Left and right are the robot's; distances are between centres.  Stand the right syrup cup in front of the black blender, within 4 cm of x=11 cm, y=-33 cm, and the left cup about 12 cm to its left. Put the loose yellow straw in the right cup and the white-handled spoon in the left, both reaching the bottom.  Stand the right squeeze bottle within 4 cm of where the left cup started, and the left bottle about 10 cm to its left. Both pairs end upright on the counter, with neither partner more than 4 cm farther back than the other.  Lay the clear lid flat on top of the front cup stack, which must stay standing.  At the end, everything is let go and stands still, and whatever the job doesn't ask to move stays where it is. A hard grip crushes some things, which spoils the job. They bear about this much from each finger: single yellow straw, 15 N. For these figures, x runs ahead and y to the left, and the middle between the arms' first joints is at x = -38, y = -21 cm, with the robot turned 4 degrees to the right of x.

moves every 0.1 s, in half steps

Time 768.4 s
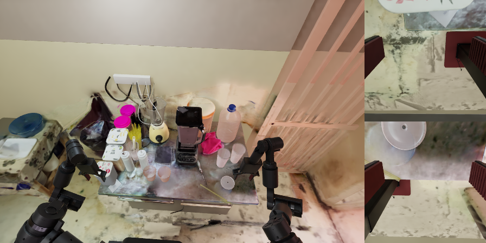C548 R601767368499600499600501496087e624735321 L377765364499600498600501492087e349737328

R484502501500492500500
R466502502500484500500
R430504504502468498496
R402508506504454498495e483482523
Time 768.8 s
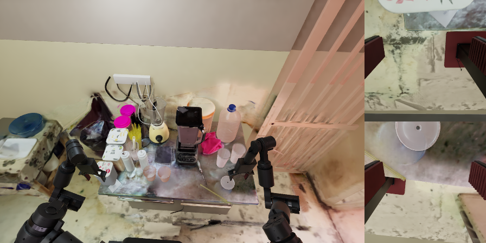C548 R591768369500600501599500513085e621734324 L377765364499600498600501492087e349737328

R386508507504446498493e482476529
R384508507504442496500
R378508509506442496500
R376508509506442498500
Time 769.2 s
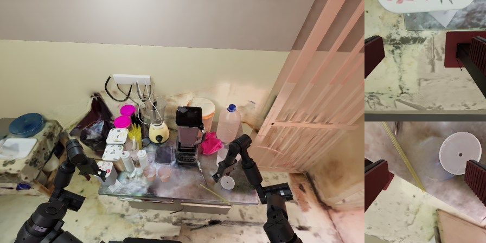C548 R566770371501600506584496554080e614730330 L377765364499600498600501492087e349737328

R376508507504442498495e446470535
R378510507504442496495e442468535
R380508509506444496493
R378506509506444496500
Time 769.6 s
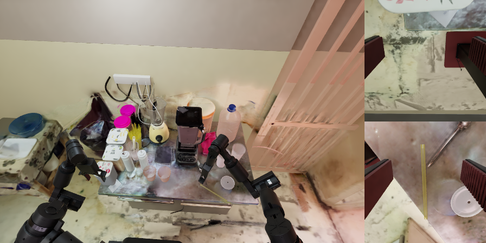C548 R544772373500600509558492581074e603725336 L377765364499600498600501492087e349737328

R376506507506442496500
R376508509506444496500
R378508509504446498494
R378508507504444498494
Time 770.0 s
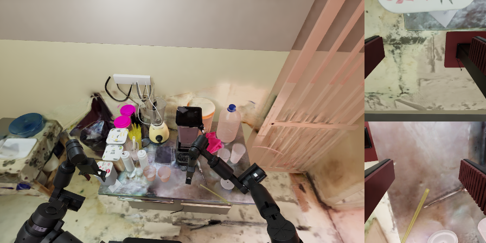C548 R514774375497599513512487599068e585718340 L377765364499600498600501492087e349737328

R378508509506444496493
R378508509506446496500
R382506507506448498500
R390506506504452498500
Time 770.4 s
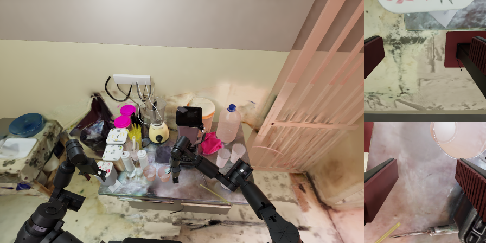C548 R489776377493599515470483594064e569711340 L377765364499600498600501492087e349737328

R422504505502466496500
R450502501502480498500
R478502501502490498500
R496502500
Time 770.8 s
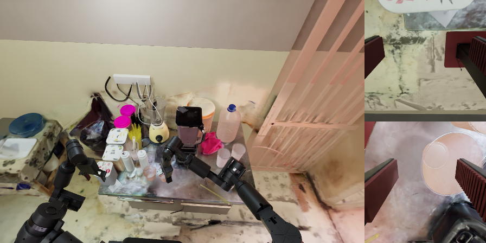C548 R479776377491598516457482588064e561707339 L377765364499600498600501492087e349737328

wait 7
R504506500
R506510500
R508524500500502500489
R510538501500502500489
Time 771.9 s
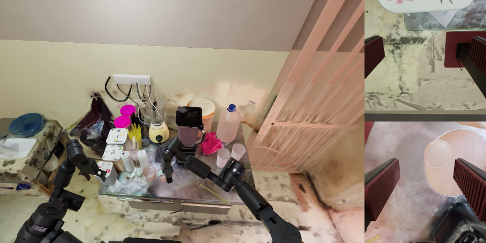C548 R481780377492598516457482589055e561709338 L377765364499600498600501492087e349737328

R506546504498502500477
R500548506498502500486
R498536504500500500485
R500526500
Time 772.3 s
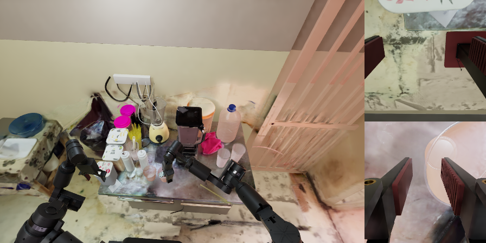C548 R481787379492598516458482589033e562712337 L377765364499600498600501492087e349737328

R500512500
R500504500
hold
hold
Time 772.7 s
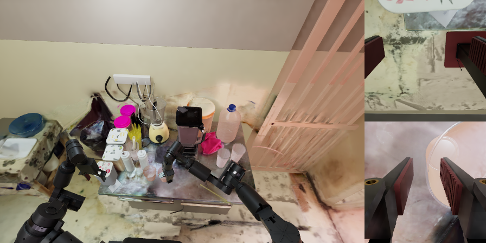C548 R481789379492598516458483589031e562713337 L377765364499600498600501492087e349737328

R500500500500500500475
R500500500500500500475
R500500500500500500486
hold
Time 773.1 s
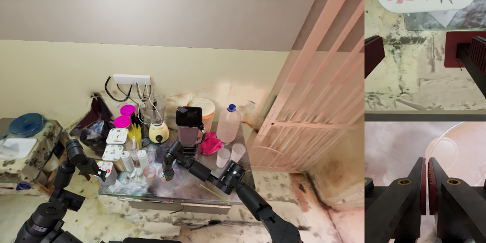C548 R481789379492598516458482589002e562713337 L377765364499600498600501492087e349737328

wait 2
R500494500
R500486500
R504470502
R508460502
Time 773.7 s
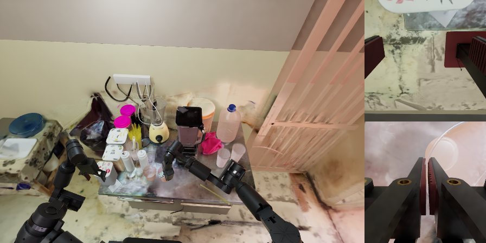C548 R482785379492599515457483589002e563712338 L377765364499600498600501492087e349737328

R530464502
R552474503
R581488507
R597496508
